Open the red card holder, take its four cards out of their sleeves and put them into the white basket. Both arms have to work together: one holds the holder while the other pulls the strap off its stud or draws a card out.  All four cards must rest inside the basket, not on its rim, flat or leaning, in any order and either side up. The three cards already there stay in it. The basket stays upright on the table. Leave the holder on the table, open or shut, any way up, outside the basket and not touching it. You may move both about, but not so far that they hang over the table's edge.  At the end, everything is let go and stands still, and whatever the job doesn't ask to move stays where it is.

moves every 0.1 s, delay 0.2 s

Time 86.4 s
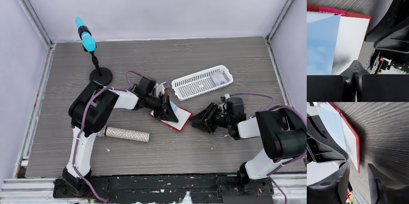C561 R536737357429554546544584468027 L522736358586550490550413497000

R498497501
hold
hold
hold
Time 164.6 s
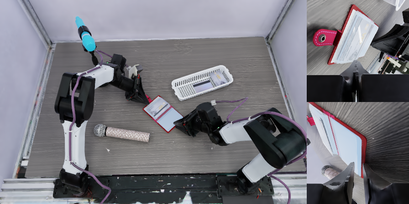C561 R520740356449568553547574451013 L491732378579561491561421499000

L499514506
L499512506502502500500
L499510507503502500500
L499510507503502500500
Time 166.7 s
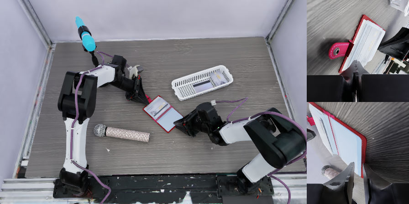C561 R520740356449568553547574451013 L490737380579561491561421495000

L507504489
L508503489
L509502488
L507500489
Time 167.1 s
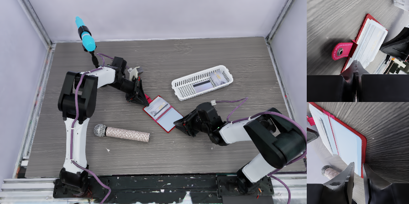C561 R520740356449568553547574451013 L491738379578562491561421495000

L506499491
L506498491
L506498491
L506497491
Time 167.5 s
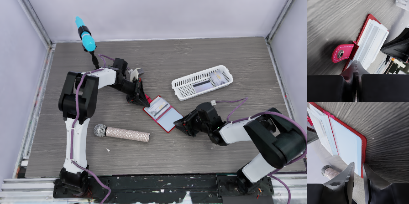C561 R520740356449568553547574451013 L491739378578562491561421496000

L506498491
L505497492
L504497493
L502497496
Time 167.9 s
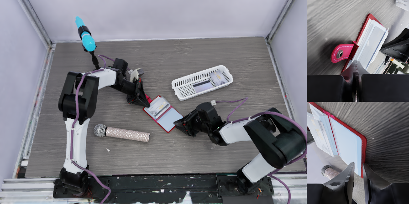C561 R520740356449568553547574451013 L492739378578562491562421497000

L499497499
L498497502
L498497502
L498498502
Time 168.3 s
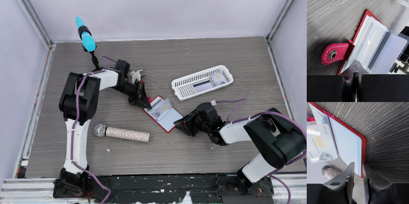C561 R520740356449568553547574451013 L493739376578562490562421497000

L498498502
L498498502
L498498502
L499499501
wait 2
L499498501
L499496502
L500494500
L502493499
L505494498
L507497496
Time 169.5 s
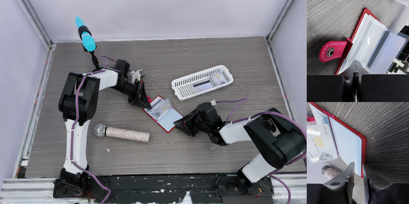C561 R520740356449568553547574451013 L493738375578562490562421497000

L505502496
L505507497
L505509499
L505509500
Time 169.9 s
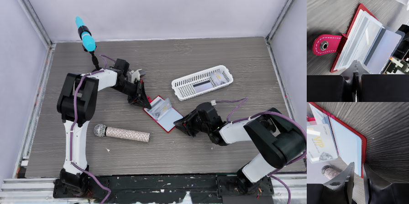C561 R520740356449568553547574451013 L493736375578562490562421498000

L503509501
L502509501
L500509502
L499509504
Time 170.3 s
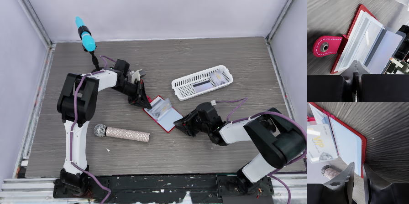C561 R520740356449568553547574451013 L493737375578562491562421498000

L497509505
L496509507
L496509508
L495510509
L494511510
L493513509
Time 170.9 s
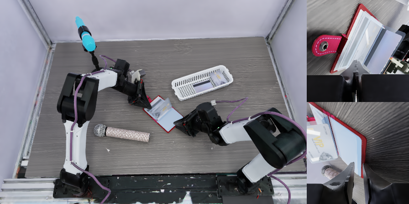C561 R520740356449568553547574451013 L493736375578562491562421498000

L494514507
L496514505
L498514504
L499513503
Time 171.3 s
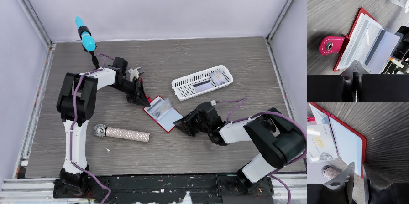C561 R520740356449568553547574451013 L492736377578562491562421497000

L499513504
L499512503
L499507502
hold
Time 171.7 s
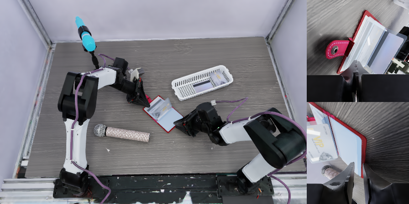C561 R520740356449568553547574451013 L491738378578562490562422497000

hold
hold
hold
L501497499
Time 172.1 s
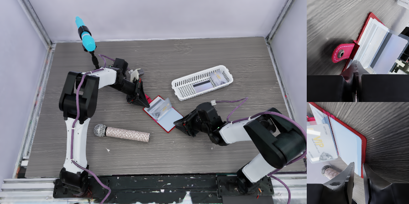C561 R520740356449568553547574451013 L491739378578562490562421497000

L502494498
L506493495
L509492491
L511493488
L512494487
L512496487
L510499488
L507500491
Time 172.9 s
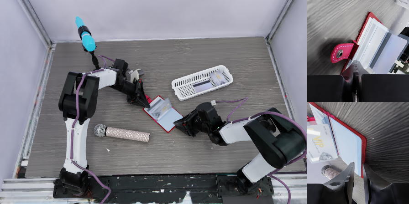C561 R520740356449568553547574451013 L492739377579561490561421497000

L505502493
L504503493
L503504493
L501504495
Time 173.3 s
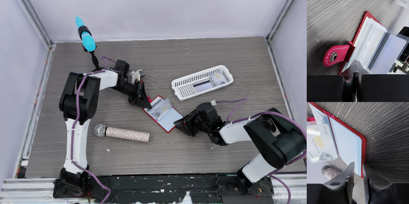C561 R520740356449568553547574451013 L493739376579560490560420497000

L500504496
L498504498
L497504500
L495504501
L495504502
L495504503
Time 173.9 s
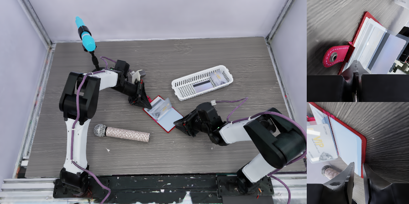C561 R520740356449568553547574451013 L493739376580560490560420497000

L493504504
L492504505
L491504504
L493504502
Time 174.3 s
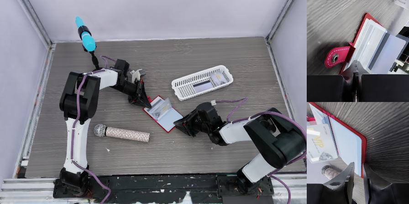C561 R520740356449568553547574451013 L493739377579560490560420496000

L496504500
L497504499
L498504499
L498504500
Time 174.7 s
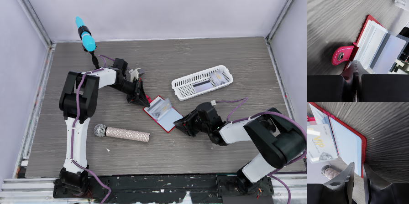C561 R520740356449568553547574451013 L492739379579560490560420496000

L498504500
L498504500
L498504500
L498504500
L499504500
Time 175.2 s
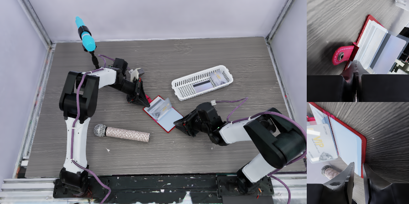C561 R520740356449568553547574451013 L491739379579560490560420496000

L499503500
L499503499
L499503499
L499503499
L499502499
L499502499
L499502499
L499502499
L499502499
L499502499
L499502499
L499502499
L499498499
L499493499
L499488499
L499483499
L502475498
L505466496
L510459494
L515452494502500497500
L522447492503500494500
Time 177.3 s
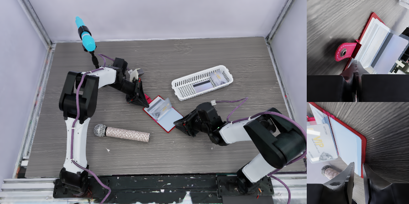C561 R520740356449568553547574451013 L490739378576564490564423498000

L530443489503500492500
L534449484502500491500
L534458479500500491500
L526471485500500491500
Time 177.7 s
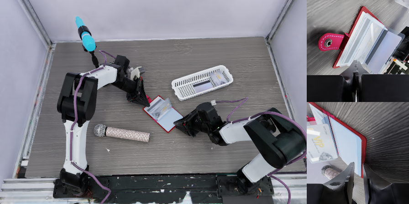C561 R520740356449568553547574451013 L492734376574567491567426497000

L518479493501499491500
L511481502502499491500
L507482506502499491500
L505484508502500490500
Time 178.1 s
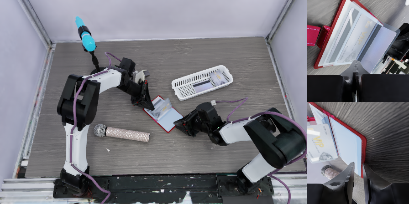C561 R520740356449568553547574451013 L496734371573568489568426498000

L504487507501500490500
L503492507501501491500
L503495506501501491500
L505492504501502491500
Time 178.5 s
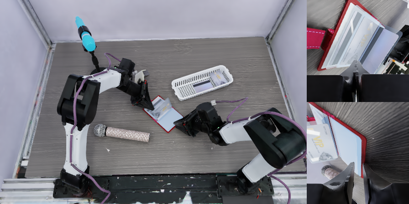C561 R520740356449568553547574451013 L496735372573568491568426498000

L507489504502502490500
L507488503502502490500
L507490503502502490500
L507492502501502490500
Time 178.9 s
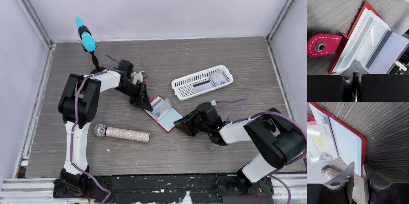C561 R520740356449568553547574451013 L494738373573568490568427498000

L507493502501501491500
L507494502501501492500
L507495502502501492500
L507496502502501493500
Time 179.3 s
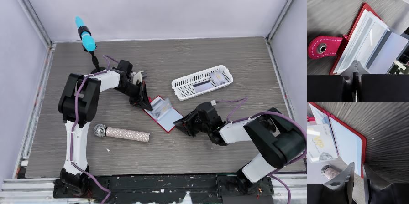C561 R520740356449568553547574451013 L494738374574566490566425498000

L507496501501501493500
L506496501501501494500
L506496501501501494500
L506496501501501494500
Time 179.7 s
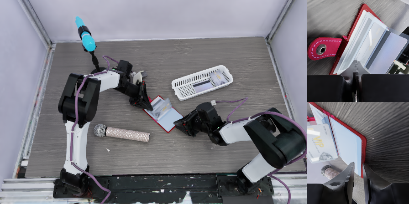C561 R520740356449568553547574451013 L495738374575565491565424498000

L506496501501501494500
L506496501501501495500
L505496500500501496500
L503497499
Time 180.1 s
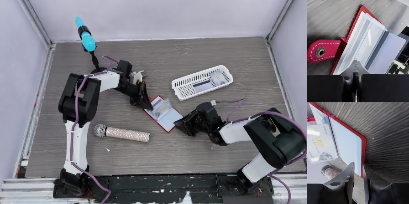C561 R520740356449568553547574451013 L495738374577563491563423497000

L502497499
L501497498
L501497498
L501497498
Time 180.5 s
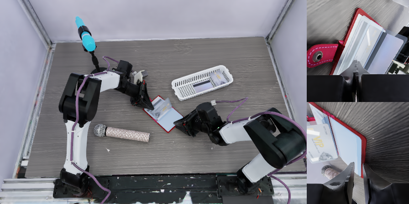C561 R520740356449568553547574451013 L496738375578562491562421496000

L501497499
L500497499
L500497499
L500497499
L500498499
L501498499
L501498499
L500487500
L500477502
L501466502
L504456504
L510452502505500498500
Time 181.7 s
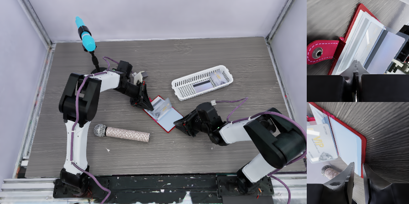C561 R520740356449568553547574451013 L495738373578562489562422499000

L515448498506500498500
L521455492506500498500
L527464486506500498500
L522479488505500499500
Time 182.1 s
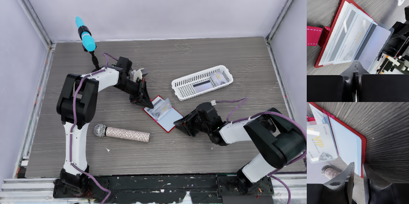C561 R520740356449568553547574451013 L496730372578562488562422501000

L513491494505499499500
L504499504506498500500
L501502509506497500500
L497502512507498500500
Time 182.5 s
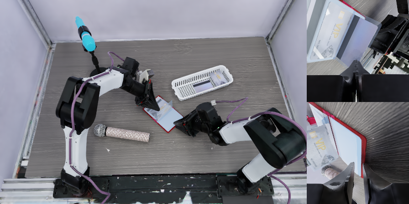C561 R520740356449568553547574451013 L502727367578561486562421500000

L494503514506498500500
L492506514505498500500
L491509515505499500500
L490512515505499500500
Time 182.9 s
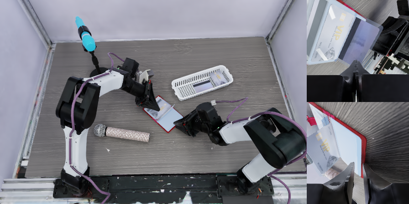C561 R520740356449568553547574451013 L502727368578561487561421500000

L491512515506500500500
L493510514507501499500
L494508514507501499500
L496506513507501499500
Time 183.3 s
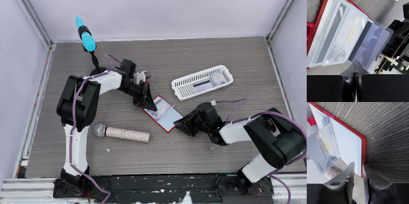C561 R520740356449568553547574451013 L499732369578562487562422502000

L497504512507501499500
L498504512507501498500
L498504512508501498500
L499503512507501498500
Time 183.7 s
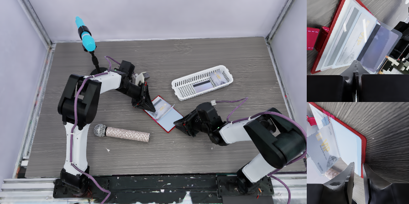C561 R520740356449568553547574451013 L498735370577562487563422502000

L499503511507501498500
L499504509506501498500
L500502509506501498500
L500500509506501498500
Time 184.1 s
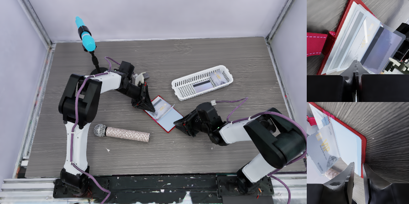C561 R520740356449568553547574451013 L497737371577562488563422501000

L500499508506501498500
L500498508506501498500
L500497508506500498500
L500497508505500499500
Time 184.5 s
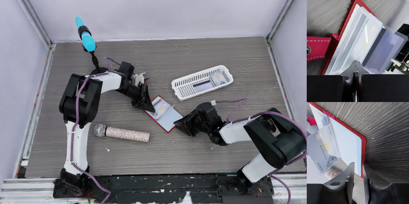C561 R520740356449568553547574451013 L497737371577562488563422501000

L500498506505500499500
L499498504503500499500
L500498503
L500498501
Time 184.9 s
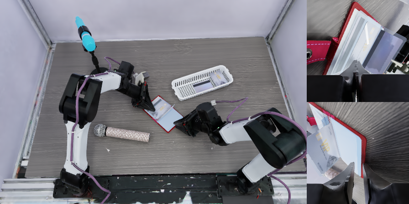C561 R520740356449568553547574451013 L497737373578562490562421498000

L500498500
L500498499
L500498499
L500498499
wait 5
R503497499500499500500 L492497506
R506494498500498500500 L484494513
R507489497 L476496519
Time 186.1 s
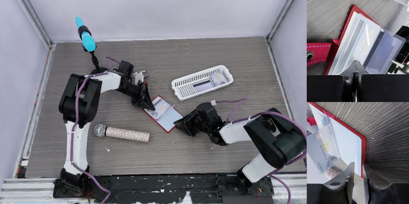C561 R520740356449568553547574451013 L497737373578561491561421497000

R506483497499498499500 L474498526
R504486497 L482504517
R499487501496498498493 L490514506497503500500
R494486507495499497493 L497517498496503500500
